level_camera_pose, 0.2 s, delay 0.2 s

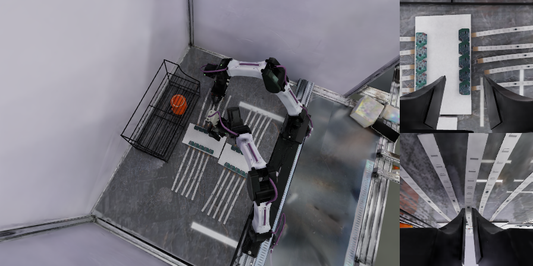R 95 1118 542, -8 97 -24, 94 -1 -35, 8. L 71 1068 362, -70 66 29, 39 1 92, 58. Camera 1142, 1 95 31, 100 -1 0
R524779385492597476594499465008 L518767341430566529539501592058

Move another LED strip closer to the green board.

R524782383492597476593499464000 L518767340430566529539501592060
